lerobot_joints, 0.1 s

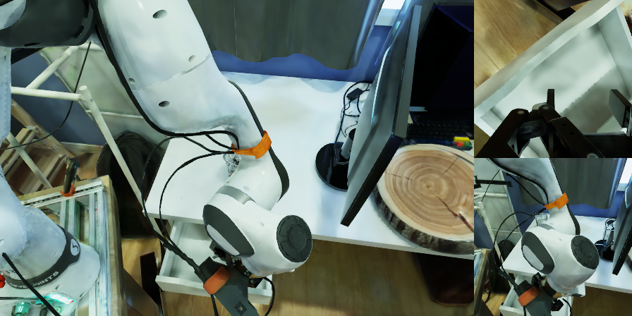R joints 24 30 -39 -140 45 133 -83, 351 -92 48, -26 29 -92, -45 81 38, 60. Camera 303 -320 764, 20 59 -78, 95 -33 0
{"j1.pos": 24.4, "j2.pos": 29.9, "j3.pos": -39.1, "j4.pos": -140.1, "j5.pos": 45.1, "j6.pos": 133.3, "j7.pos": -83.3, "grip.pos": 68}

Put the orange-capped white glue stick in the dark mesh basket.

{"j1.pos": 37.2, "j2.pos": 16.0, "j3.pos": -45.3, "j4.pos": -143.5, "j5.pos": 28.7, "j6.pos": 131.8, "j7.pos": -70.6, "grip.pos": 57}
